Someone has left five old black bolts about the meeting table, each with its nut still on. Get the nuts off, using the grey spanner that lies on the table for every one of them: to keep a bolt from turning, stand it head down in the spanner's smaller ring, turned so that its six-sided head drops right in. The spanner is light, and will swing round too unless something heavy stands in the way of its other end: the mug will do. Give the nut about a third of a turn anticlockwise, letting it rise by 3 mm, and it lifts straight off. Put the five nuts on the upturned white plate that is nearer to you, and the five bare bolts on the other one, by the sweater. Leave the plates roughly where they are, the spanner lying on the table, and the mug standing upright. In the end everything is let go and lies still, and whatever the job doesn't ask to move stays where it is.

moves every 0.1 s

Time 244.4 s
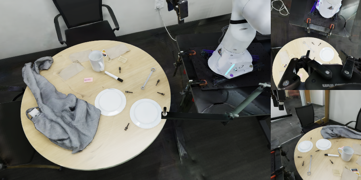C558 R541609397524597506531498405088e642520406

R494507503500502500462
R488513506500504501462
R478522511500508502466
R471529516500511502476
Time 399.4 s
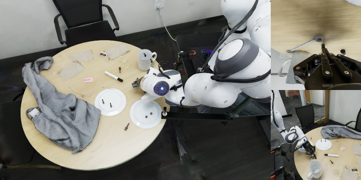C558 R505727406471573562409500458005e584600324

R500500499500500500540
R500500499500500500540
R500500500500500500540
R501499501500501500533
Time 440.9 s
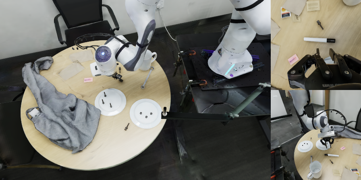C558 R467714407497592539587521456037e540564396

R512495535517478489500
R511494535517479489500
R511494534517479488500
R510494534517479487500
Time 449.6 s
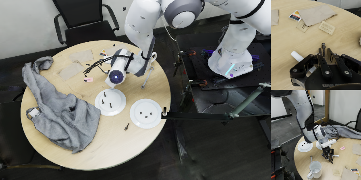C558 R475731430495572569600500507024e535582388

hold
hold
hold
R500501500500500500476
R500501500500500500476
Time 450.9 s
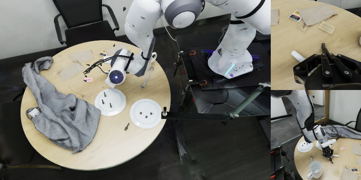C558 R475731430495572569600500507005e535581388

hold
R500491501
R500482501
R500474501494500500496
R501466501487500499496
R502471501479500498496
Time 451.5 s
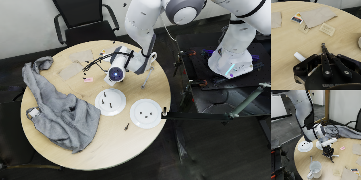C558 R474727430494575566600501508005e536577390

R504478502474500497496
R506487501470500496496
R506492498469500496496
R505494495469500496496
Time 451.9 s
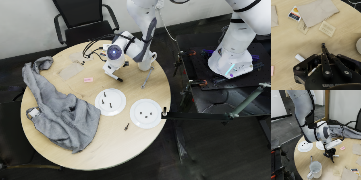C558 R475724432497589546600500507005e538570405

R502494493469500497496
R500493492470499498496
R498492493470498499496
R497492494470498500496
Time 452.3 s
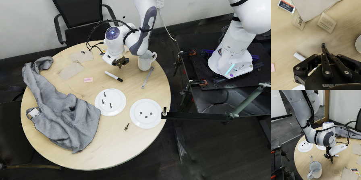C558 R476724432501598520600498506005e543568424

R496492495470498500496
R495494495470499500496
R495496496470499500496
R494498495470499500496
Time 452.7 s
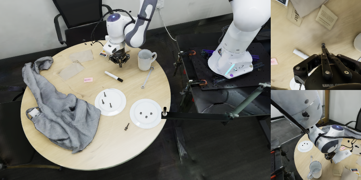C558 R478723432503600492600498506005e551571443

R490498497470499500496
R487498498470499500496
R485498499470499501496
R484498499470499501496
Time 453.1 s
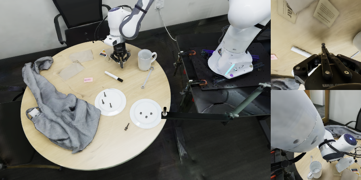C558 R479723431506594466600496507005e559580457

R483498499469500502496
R483497499469500502496
R482496500469500503496
R482496502469500503496
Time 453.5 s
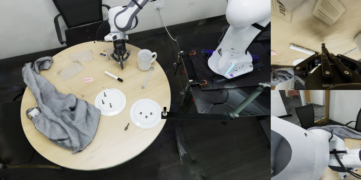C558 R479723431509582443600495508005e565592464

R482495503468501503496
R482499503474501504496
R481502504481502505496e493539491
R482504503486502505496e490529488
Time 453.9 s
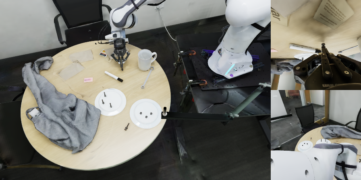C558 R479725431508567427600495507005e566605464

R484502503490501505496
R485501505494499504496
R486500506496499504496
R488500507497499504496
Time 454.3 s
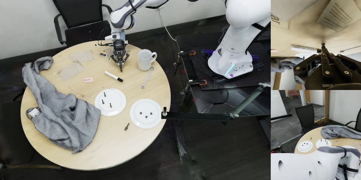C558 R477726430508564423600496507005e564609462

R489502507498499504496e489503490
R491502507498499505496e490502491
R491501507498499505496
R493501508500499504496
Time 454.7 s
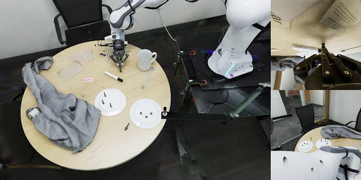C558 R476726429507562422600496506005e563609461

R494501509500499504496
R494501509501499504496
R494501509501499503496
R495501509501499503496
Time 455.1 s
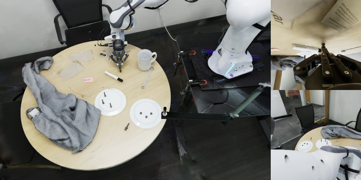C558 R476726429507561421600497507005e562609461

R495501509501499503496
R496501509501499503496
R496501508
R496501508
R496501508501499503540
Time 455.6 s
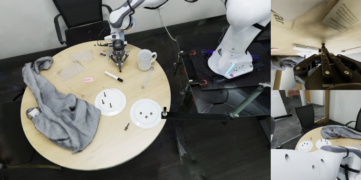C558 R476726429507562422600498507006e562609461

R496501508501499503540
R496501508501499503540
R494497505500500502533
R494495502499501502523
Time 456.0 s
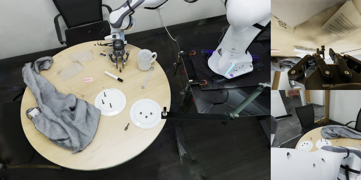C558 R475728432507563423600499508041e561610460

R496496500499501501514
R499497499499500500505
R500498499
R501498499
R501498499
R502498499
R502498499
R502498499
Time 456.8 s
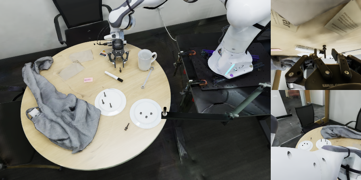C558 R475727431506563422600500508050e561610460

R501498500
R501492500502501499500
R500485500505502498500
R501486499512505496500
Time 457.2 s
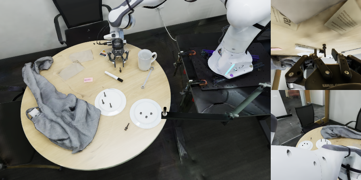C558 R474725432506564423600499507050e561607460

R502489497519508494500
R507494496523510492500
R512498496526510491500
R515500497528510491500
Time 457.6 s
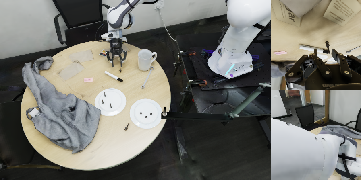C558 R472724431503576435600493496050e559596459

R515500498529510492500
R515499499529511493500
R514498500528511494500
R514497500528512495500
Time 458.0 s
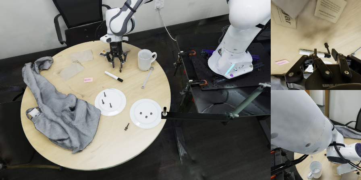C558 R472725430503589455598488483050e554583452

R513497500527512497500e480452456
R513496499527513498500
R512496499527513499500
R512496498526514500500
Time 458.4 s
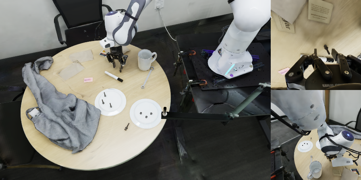C558 R473725430503598479594490468050e547574438

R511497497526514501500
R511502498519510501500
R511506498512506502500
R511509500506504502500
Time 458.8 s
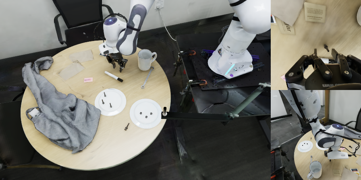C558 R473725428502600497591497459050e542569423

R512512504503503502500
R511513504502502502500
R509515500502501502500
R508517497
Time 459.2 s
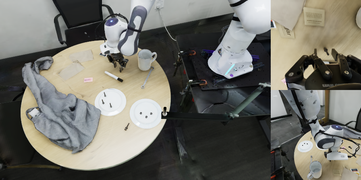C558 R474726430502600499590497457050e541570422

R507515495
R506513495
R505511496
R504510497
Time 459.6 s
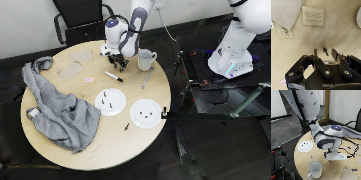C558 R475727430502600500590498457050e541570422

R504510497
R505509497
R505506497
R503502499
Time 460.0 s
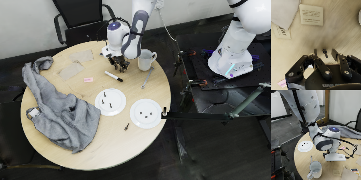C558 R476730429501600500590499457050e540572422

hold
R500497501
R500497501
R500497500
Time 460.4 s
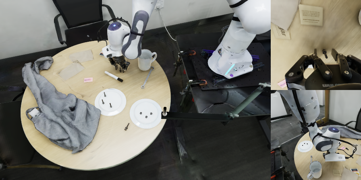C558 R476730429500600500590500457050e540572422

R500497500
R500497499
R500497499
R500498499
R500498498
R501499498
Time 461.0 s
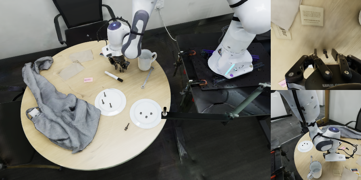C558 R476730429500600500590500457050e540572422

R502499498
R502500499
hold
hold
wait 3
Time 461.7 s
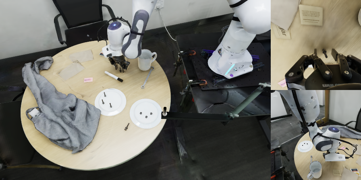C558 R476730429500600500590500457050e540572423

R500500500500500500460
R500500500500500500460
R500500500500500500460
R500500500500500500464
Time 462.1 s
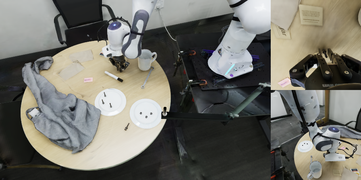C558 R476730429500600500590500457022e540572423

R500500500500500500474
R500500500500500500484
R500500500500500500489
R500500500500500500489
R500500500500500500489
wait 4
R500491500
R501483500
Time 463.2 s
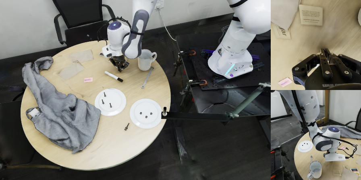C558 R476729429500600500590500457012e541571422

R512472491500504500490
R523464481500508499490
R534471472500512499490
R539479467500514500490
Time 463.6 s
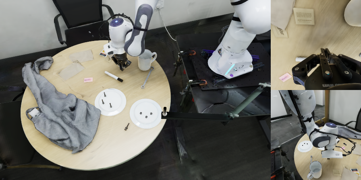C558 R481722424501600499587499452012e543563420

R539488467500514501490
R539495469501515501490
R539497472502516501490
R535497475502515502490
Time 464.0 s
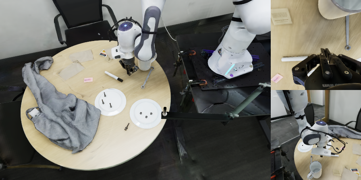C558 R493721414502600498581497441012e545557414

R534496474502515502490
R534495474502516502490
R532495476502515502490
R530497478502515502490
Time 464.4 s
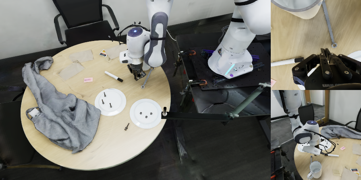C558 R504721404502600498572497431012e545555407

R526499482502513502490
R521500486502512502490
R516501490502510502490
R511500494502509502490
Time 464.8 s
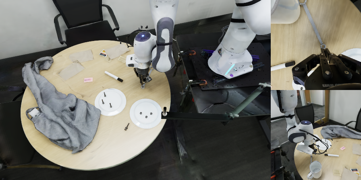C558 R513722398503600498566497425012e545554402

R504504499502506503490
R499506502502505503490
R496509504502504503490
R494512505502503502490
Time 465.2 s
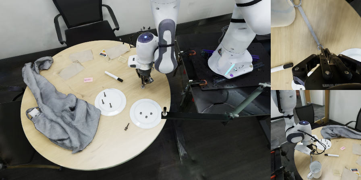C558 R515722397502600498564497423012e545554401

R494515505502503502490
R493517505502503502490
R491516505502503503490
R490514505502503503490
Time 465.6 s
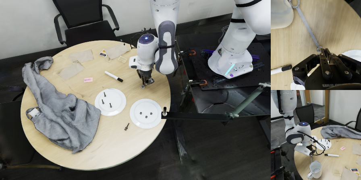C558 R516724397503600498564497423012e544556401

R489512505502503503490
R488510505502503502490
R488509505502502502490
R490508504502502502490
